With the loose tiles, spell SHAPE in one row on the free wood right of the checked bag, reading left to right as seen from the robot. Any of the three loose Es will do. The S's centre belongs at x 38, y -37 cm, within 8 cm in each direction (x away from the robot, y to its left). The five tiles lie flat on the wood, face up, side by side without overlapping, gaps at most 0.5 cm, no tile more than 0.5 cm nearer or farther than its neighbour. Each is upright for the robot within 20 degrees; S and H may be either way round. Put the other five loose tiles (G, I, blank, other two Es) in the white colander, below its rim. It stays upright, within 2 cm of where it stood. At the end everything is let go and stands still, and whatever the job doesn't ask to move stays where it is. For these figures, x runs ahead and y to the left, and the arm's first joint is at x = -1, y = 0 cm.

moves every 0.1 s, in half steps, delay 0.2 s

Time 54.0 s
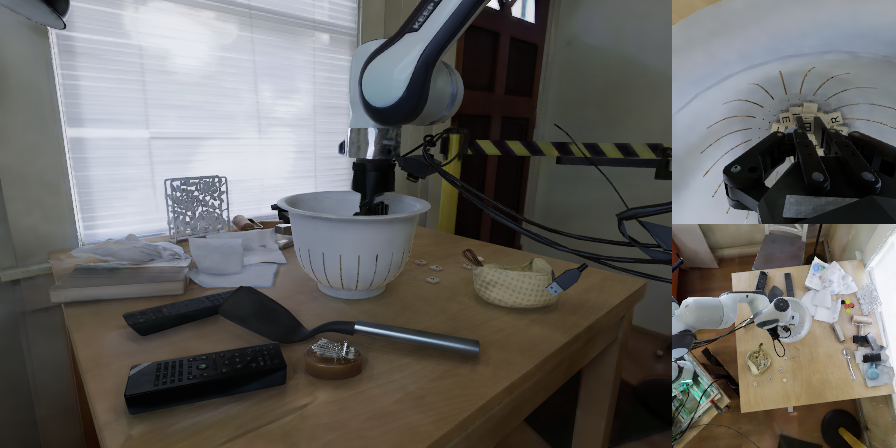C513 R515557413500600499463499407017e594424356

R488512500
R490508501
R490504501
R490502501
R494502501
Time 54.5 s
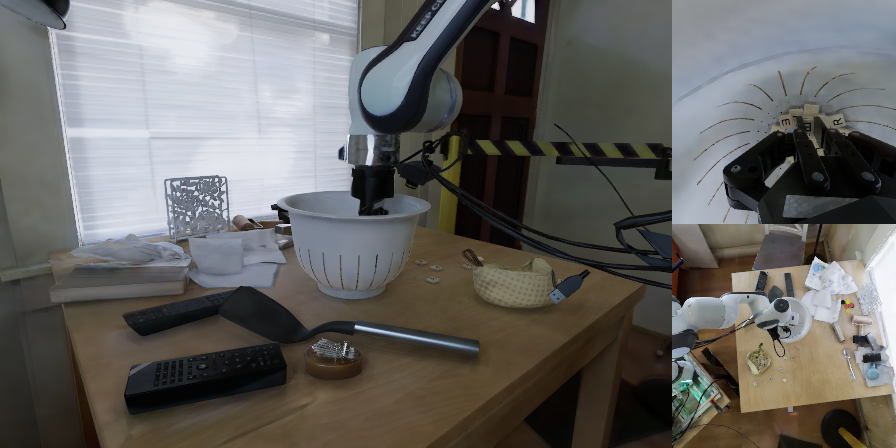C513 R514559413500600499462499407017e593426356

hold
R504500505
R505500503
R506498502
R503498499
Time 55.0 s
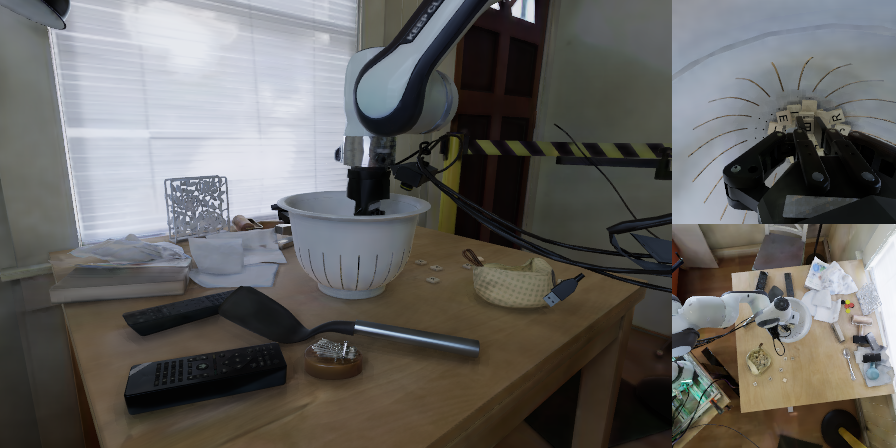C513 R513559413500600500461500408017e592427356

hold
R502498497
R504498498
R504498498
R504498498
R504498498498500499518
R503498499500500500518
R503486499500500500518
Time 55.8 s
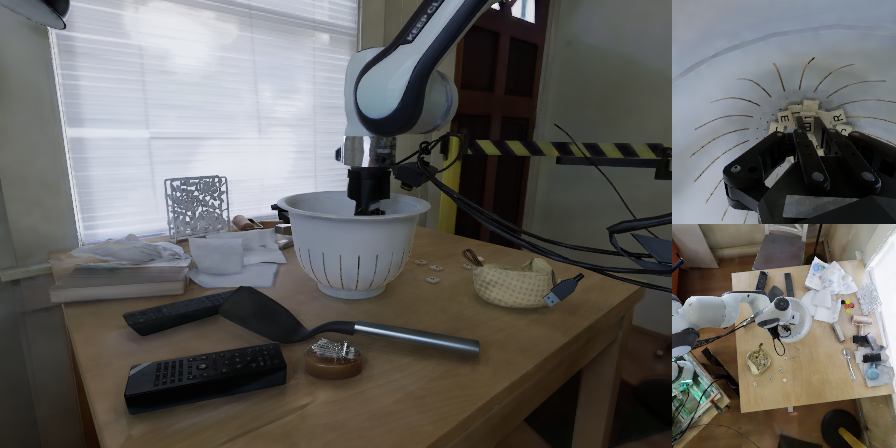C513 R513559413500600500461500408017e592426356

R502474501500500500510
R506442502
R513414501
R527384503
R538364503
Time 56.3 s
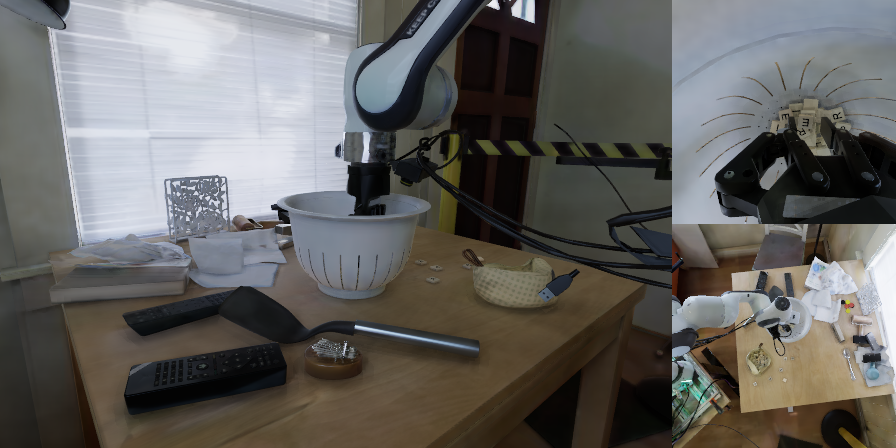C513 R513555414500600500461500408035e594424355

R561358506
R579360506502498501500
R603376506
R617392506502498501500
R625424504
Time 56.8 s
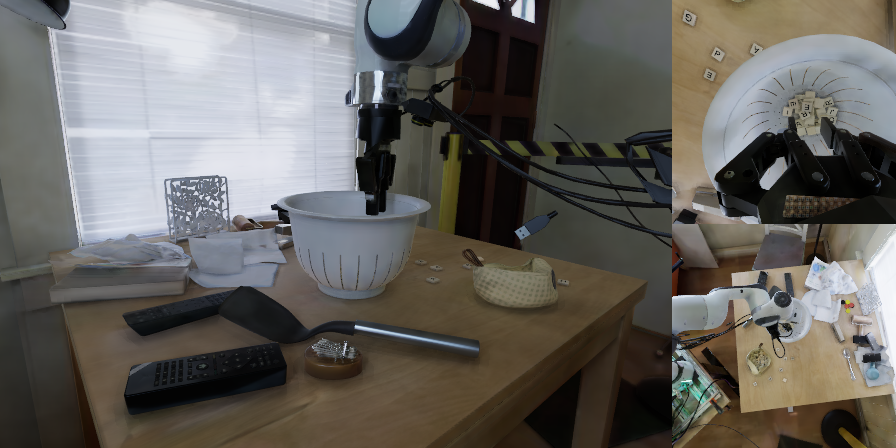C513 R520530417499600500459500409035e605413352

R624450503501498503500
R620468501
R588484497
R584494499505496503500
R583500504507496504500
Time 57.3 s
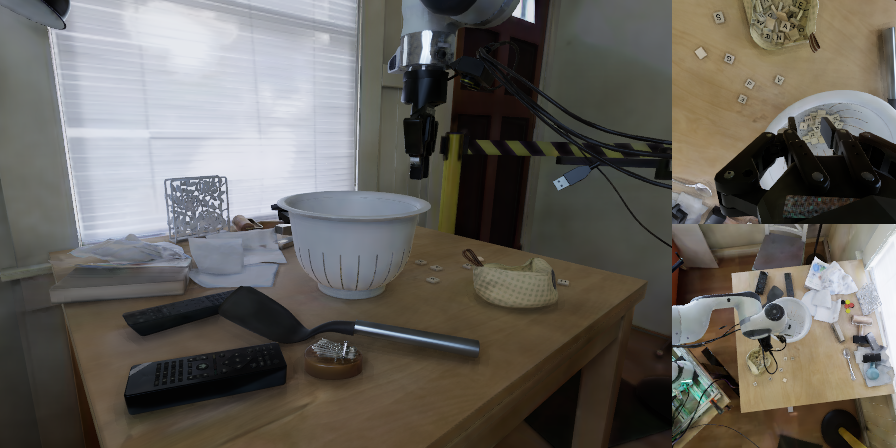C513 R539519420499600499456499410035e619403348

R594504508506498506500
R580504509506496506500
R582508510507496507500
R583512511507498507500
R591518511507498507500
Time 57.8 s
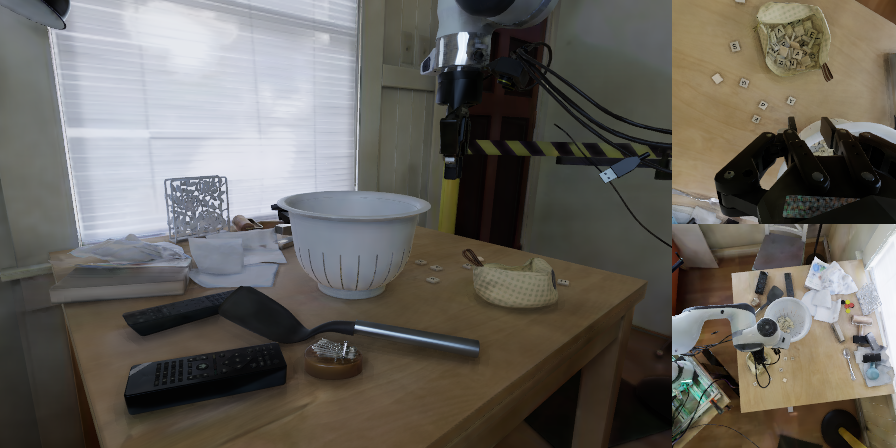C513 R553520422499600499455498411035e627400346

R576516508507498507500
R577520509507498507500
R578524507510498506500
R586530510510498506500
R571524508508496505500
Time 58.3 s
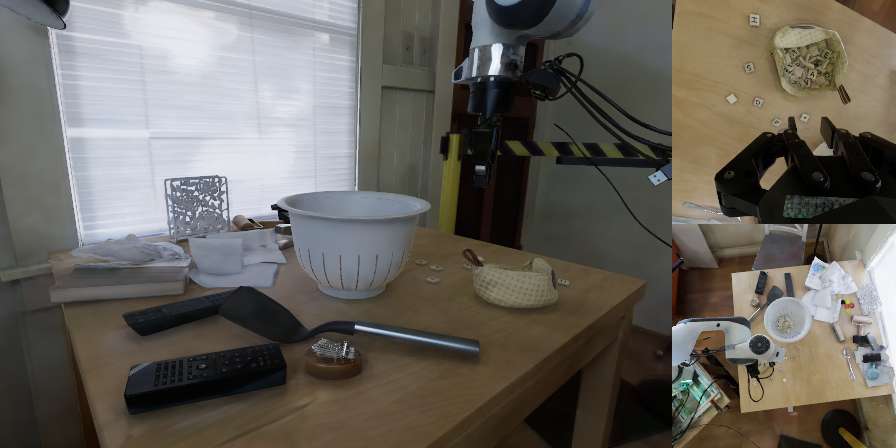C513 R567525424497600499452498412035e632398345

R572528506507498507500
R572532506507498507500
R579540506507498507500
R562532504507498507500
R560538503507500507500
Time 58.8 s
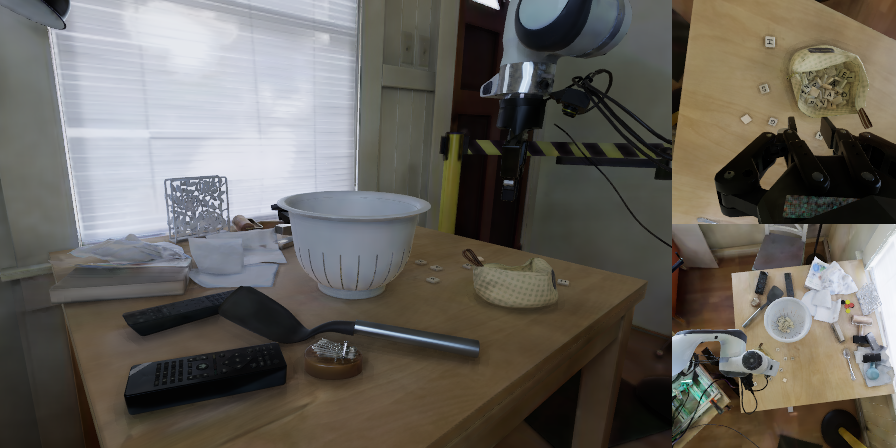C513 R581532426497600500450499413035e636397346

R558542502506500509500
R567552503506500509500
R556544505507500507500
R556554505507500507500
R554560504507500507500
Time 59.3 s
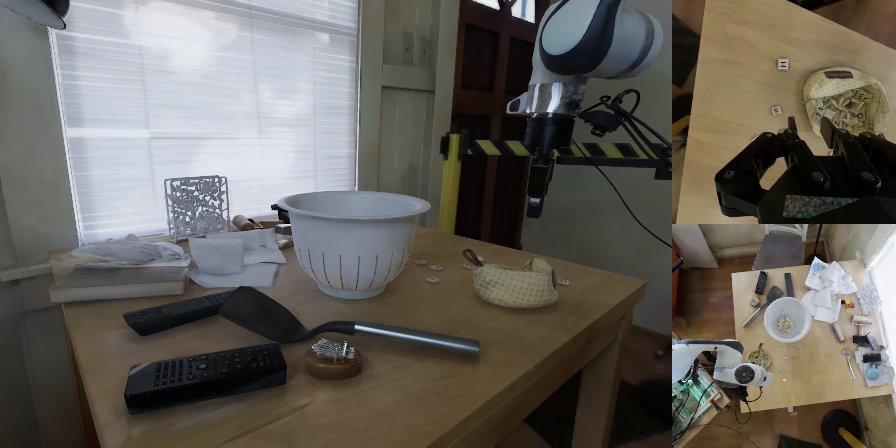C513 R594539427495600501449499414035e636398347

R560570503508500505500
R561580501508502503500
R553580499508502503500
R543574499508500503500
R531554501507498500500
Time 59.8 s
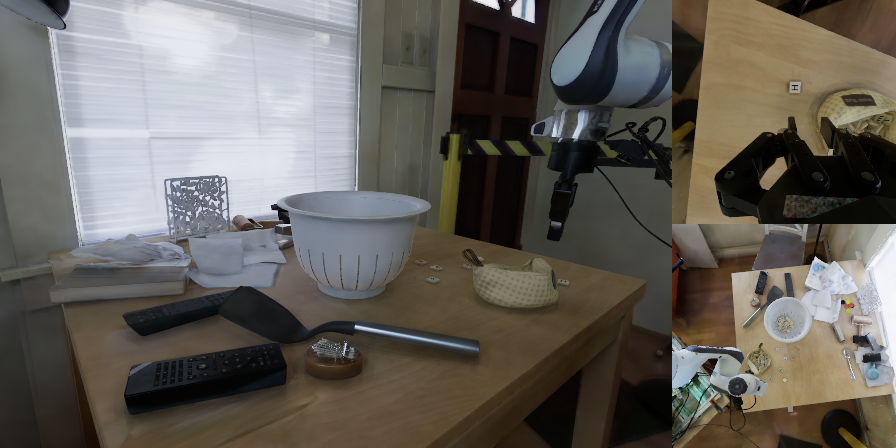C513 R603551426492600502446497416035e633400352

R523544501507498500500
R516538501507498500500
R512534500509498501500
R512532503507498500500
R512528503507498500500
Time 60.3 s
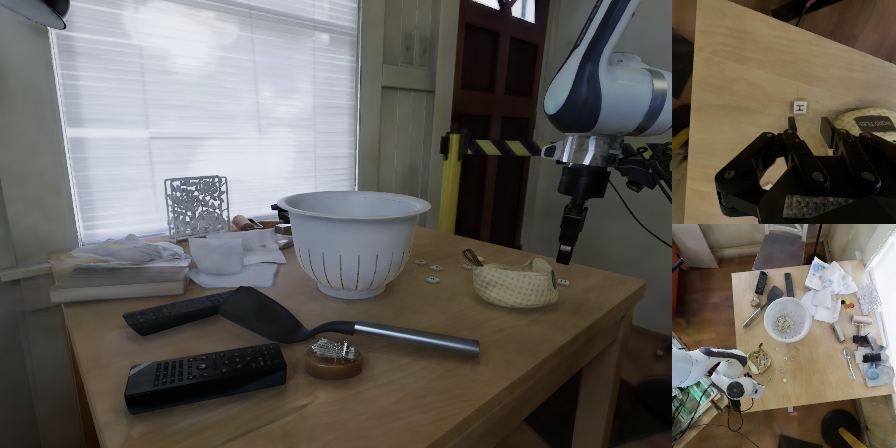C513 R606560424491600502445497416035e628403358

R513522506507498500500
R511520509507498500500
R510520511508498498500
R507522514508498498500
R507518514508498498500
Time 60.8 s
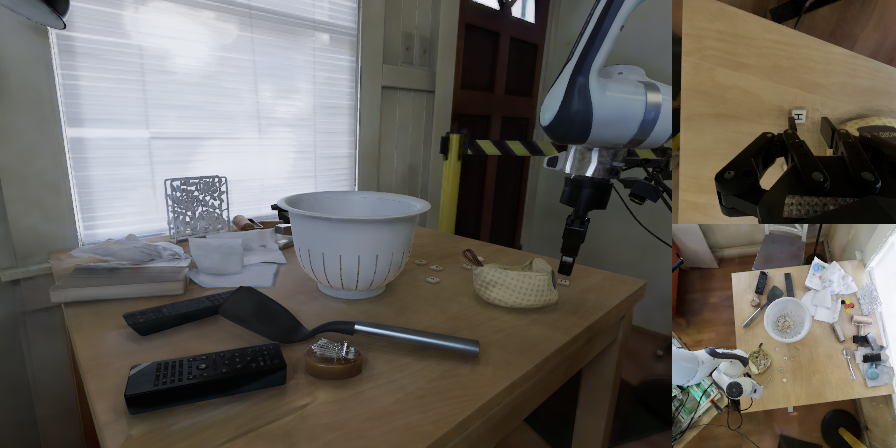C513 R607564423491600502445497416035e626405361

R507512514507498500500
R510508514507498500500
R510504514507498500500
R510502514508498498500
R509502513507498497500
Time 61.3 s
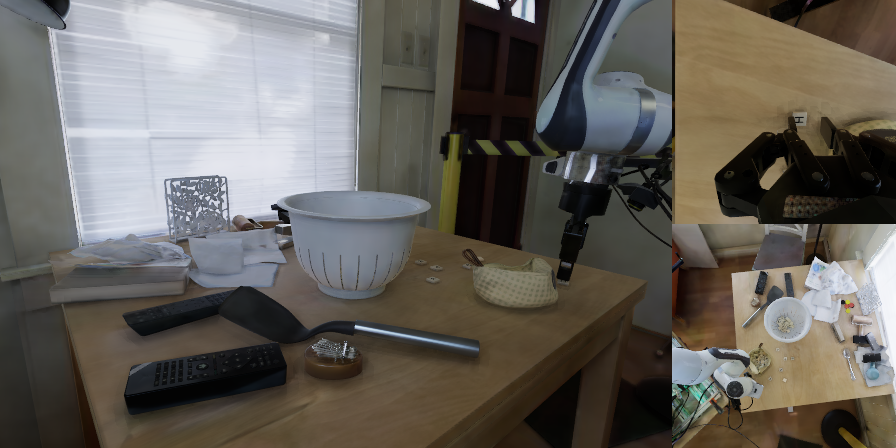C513 R607566423491600503445497416035e625407363

R507502507
R505502503
R503500502
hold
hold
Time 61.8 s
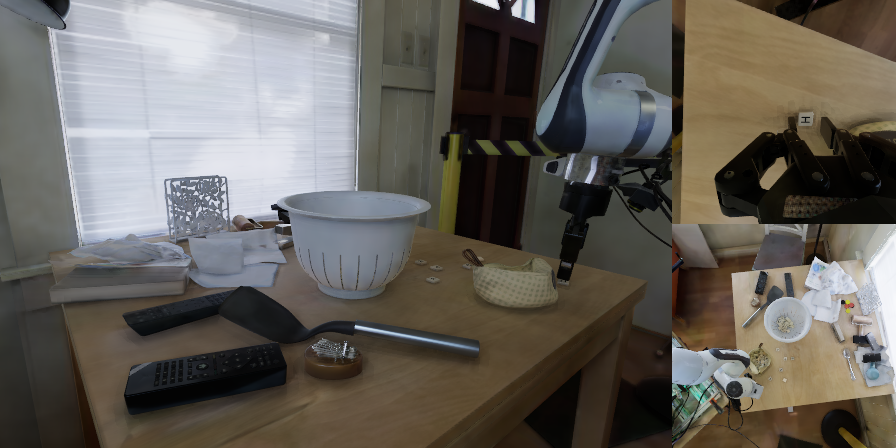C513 R608566424492600505446500416035e625407363

hold
R499506502
R498514503500502500500
R498518503
R498520503
R498516503
R498512503
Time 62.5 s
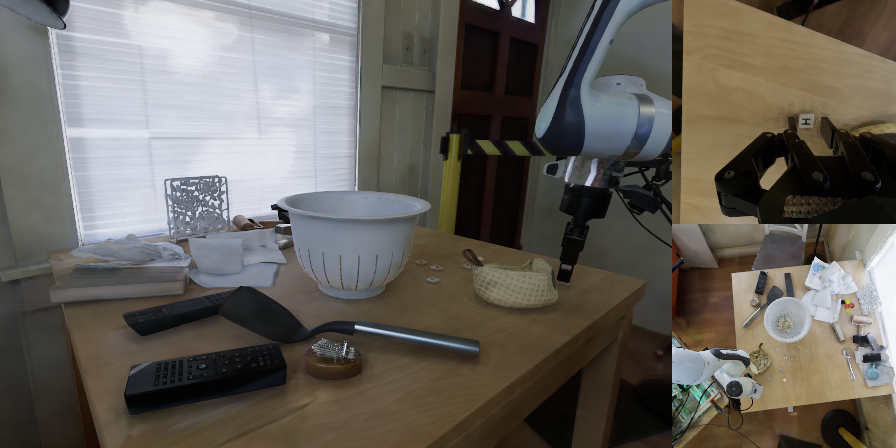C513 R608568424492600506446500416035e625408364

R498506503
R498504503
R497502505
R497500505
R497500505
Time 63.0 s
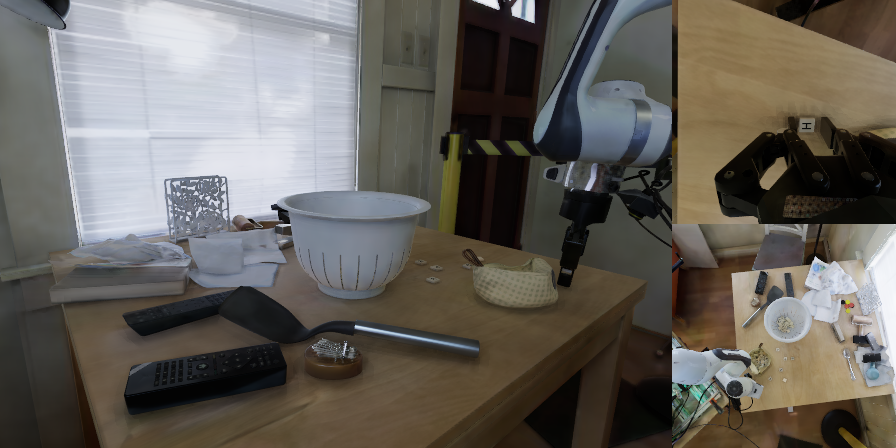C513 R608569424492600505446500416035e624409366

R497500505
R498500503499500502465
R499500502499500502465
R498500499499500502468
R498500499499500502478
R499492497500500500483
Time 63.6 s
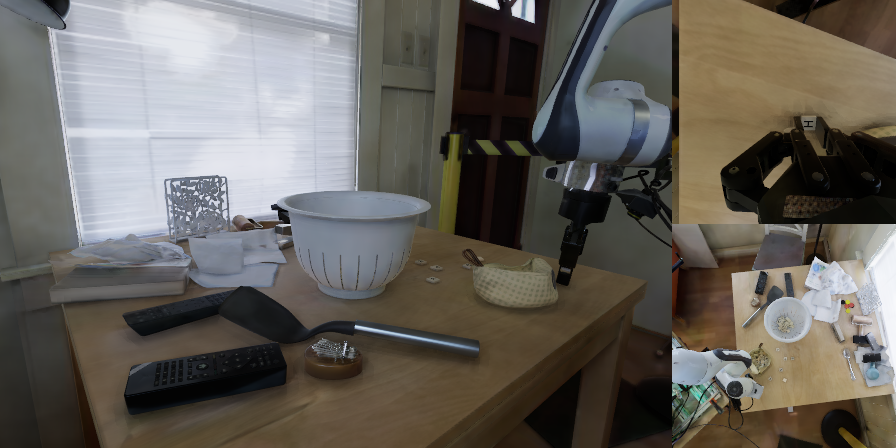C513 R608569425492599506445500416017e624409366

R499482497500500500483
R500468496500500500483
R502456494
R498448496497508501490
R493446493497518501490
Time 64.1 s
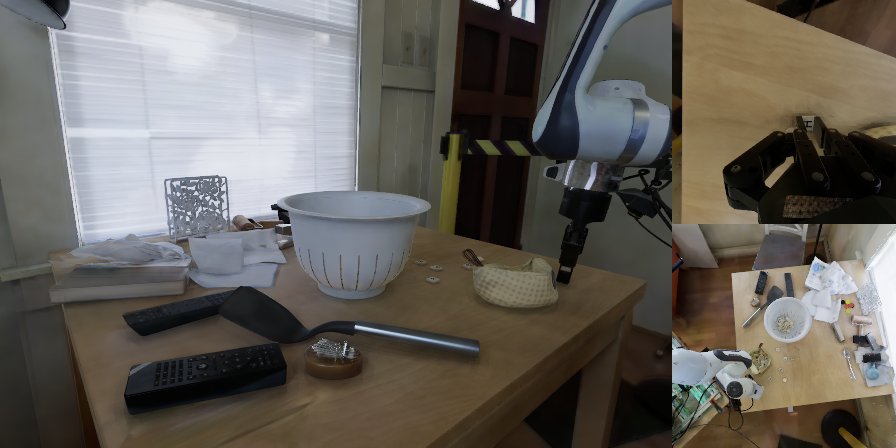C513 R608568426492599507446501416017e625408365

R487450494496528502490
R483456496496536502490
R478464500494544501490
R476470508494550501490
R469476518496554500490
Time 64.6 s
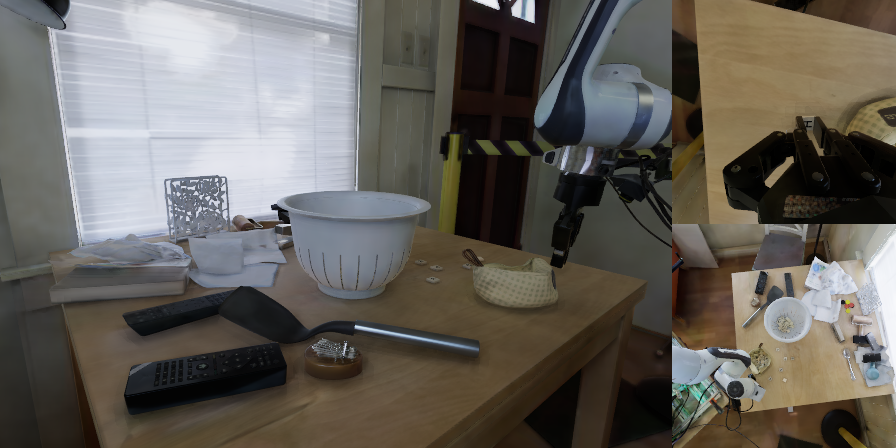C513 R606561430492599509432501427017e624406360

R467480526496556500490
R465488532496556500490
R467496536496556500490
R470504540495556497490
R470510540495558497490
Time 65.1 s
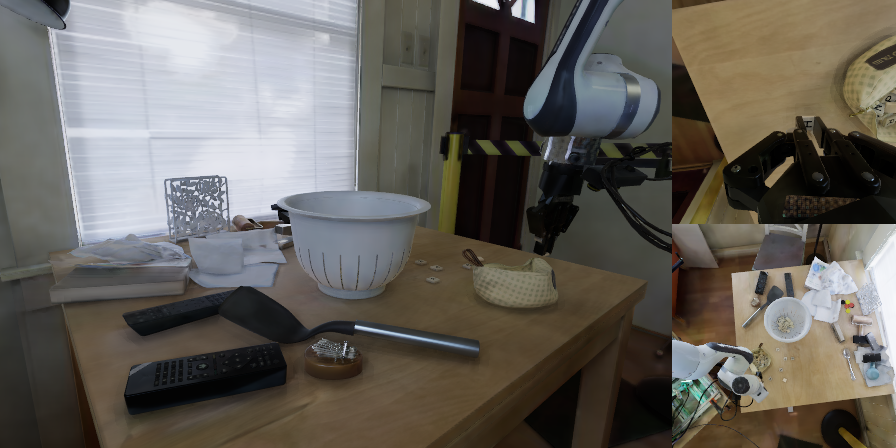C513 R600557435493599511411499454017e620406358

R469514542496558495490
R470516540496558495490
R471518538496558495490
R473520535495558497490
R476522530495556497490
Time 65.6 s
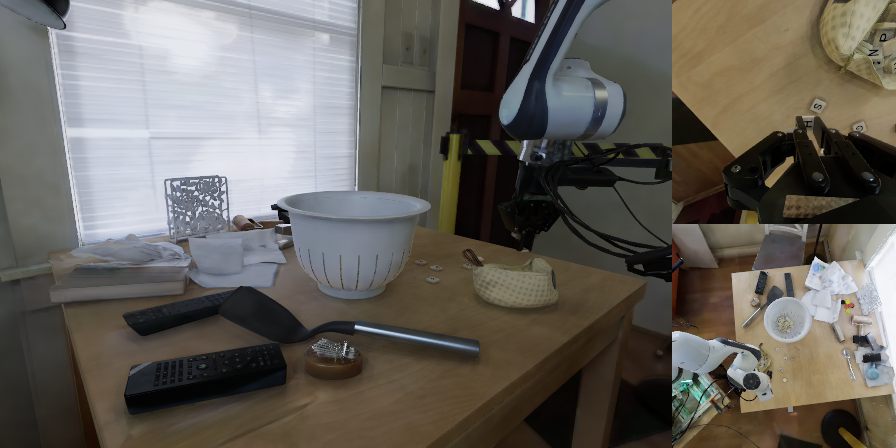C513 R594559443497599512401499488017e612411359

R479522525495552497490
R486516517497538498490
R489518510498530496490
R493516503497526498490
R496514500497524498490e483514501
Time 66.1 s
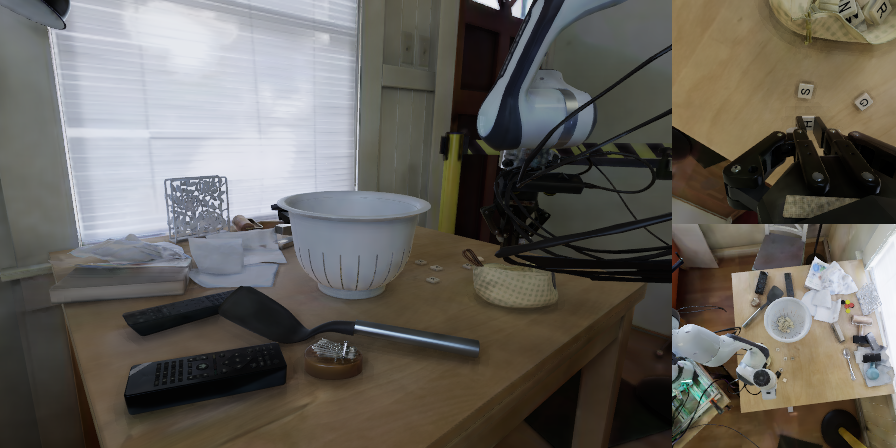C513 R590563448501599512401499515017e605417361

R499512494497516498490
R499512490497512498490
R499514487496508500490
R499512487496506500490
R499508490
